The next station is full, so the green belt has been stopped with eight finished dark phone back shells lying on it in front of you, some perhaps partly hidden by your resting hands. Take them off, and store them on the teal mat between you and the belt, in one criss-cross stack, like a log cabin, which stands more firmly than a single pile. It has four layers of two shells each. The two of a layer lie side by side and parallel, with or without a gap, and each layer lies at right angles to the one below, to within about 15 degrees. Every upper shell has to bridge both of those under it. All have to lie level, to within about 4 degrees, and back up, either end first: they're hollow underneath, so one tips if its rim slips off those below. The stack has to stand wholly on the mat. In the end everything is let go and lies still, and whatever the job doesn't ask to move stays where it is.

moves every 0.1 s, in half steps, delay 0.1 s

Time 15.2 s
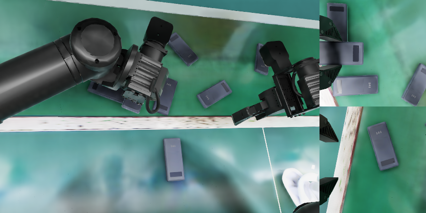C565 R615661315500600499596501530070e672565273 L532662318504598521597501475047e452601269

R634502581500492500500 L526506383498474498490
R638504581502492498500 L524510383498474498490e476466501
R636506581502490498500 L522510387500474500490
R618506570500492498500 L517512399500478502490
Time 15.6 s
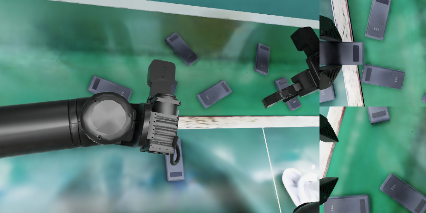C565 R639663330499600500593501537070e673564272 L537663299502598521600499494047e449601266

R605508560500494498500 L517514405498482502490e533448558
R574508542 L507510434500488502490
R553508525500498498500 L502508456500492502490
R523504513 L501506478e521482523
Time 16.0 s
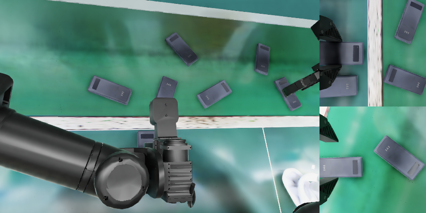C565 R658665341499600500591501542070e671564275 L539665283499598520600500509047e453593274

R512502503 L502502492e509486513
hold
hold
hold
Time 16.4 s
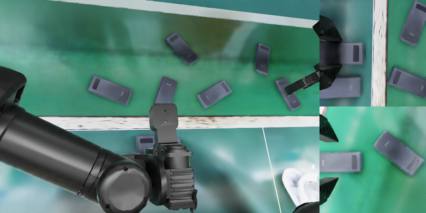C565 R659665341500600500591500542070e671564275 L540666282498598520600500509047e455592277

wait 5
R504516500500498500500 L500512498
R510534499 L500524496
R508542494498498500500 L498528494e513490513
R506540494 L498526494e517480519
R500530496 L496518500
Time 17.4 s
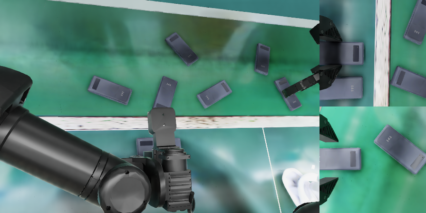C565 R661671342500600500590500543070e670566275 L540670281499598520600499509047e457591278

R500522496 L496514500
R498512498500498500464 L500508502500500500515e513478517
R498506498500498500464 L500504500500500500515e519468521
R498504496498498500472 L496500502502502502513
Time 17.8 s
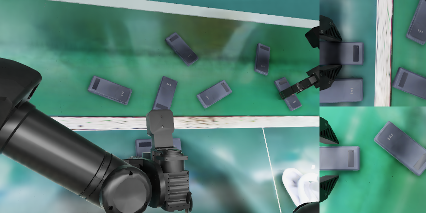C565 R661674342500600500590500543047e670567276 L540672281499598520600500509056e459588280

R500504496498500500488 L498500498500502502506
R500484498498500500488 L500480498
R500462498500500500488 L500460500e509452519
R475462489502492500490 L497464514500512498500e495428514
